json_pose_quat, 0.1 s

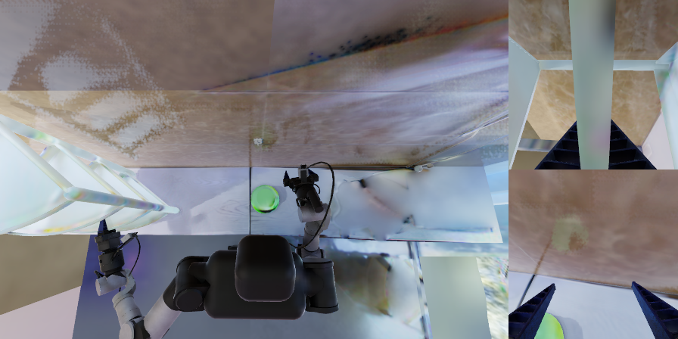R 443 -211 231, 81 13 -57, 16 -99 0, 103. L 213 666 324, 97 21 8, 8 1 -100, 17. Camera 184 0 1319, 24 0 -97, 0 -100 0
{"right": {"position": [0.443, -0.211, 0.231], "rotation": [0.037, -0.882, -0.074, -0.464], "gripper": 0.103}, "left": {"position": [0.213, 0.666, 0.324], "rotation": [0.571, -0.530, 0.425, -0.461], "gripper": 0.017}}

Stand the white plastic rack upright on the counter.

{"left": {"position": [0.212, 0.668, 0.318], "rotation": [0.568, -0.534, 0.423, -0.462], "gripper": 0.000}}
